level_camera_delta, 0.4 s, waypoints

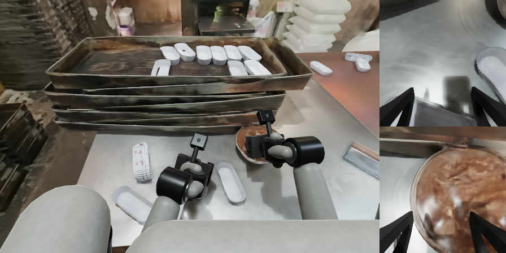R 225 503 414, -7 73 68, 99 0 11, 63. L 23 534 347, 24 72 65, 93 1 -36, 64. Base. Camera 606, -1 71 71, 100 1 0

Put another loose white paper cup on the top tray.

R500500500500500500501 L500500500500500500501 B486504513
